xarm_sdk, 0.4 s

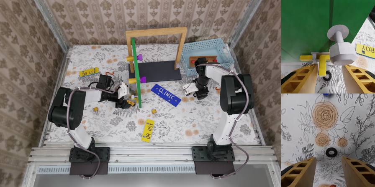R 337 -277 30, 1 -1 -100, 96 26 1, 44. L 279 95 72, 6 -87 -48, -100 -9 3, 44. Camera -181 22 950, 49 3 -87, 0 -100 -3
right.set_servo_cartesian([336.8, -276.9, 30.1, 179.5, 1.0, 105.2])
right.set_gripper_position(405)
left.set_servo_cartesian([278.7, 94.8, 72.4, 176.0, -61.0, -81.5])
left.set_gripper_position(398)

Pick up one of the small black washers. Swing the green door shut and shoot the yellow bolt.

right.set_servo_cartesian([342.7, -275.6, 11.5, 179.6, 0.4, 105.1])
right.set_gripper_position(399)
left.set_servo_cartesian([290.6, 93.5, 66.0, 180.8, -60.2, -84.1])
left.set_gripper_position(400)
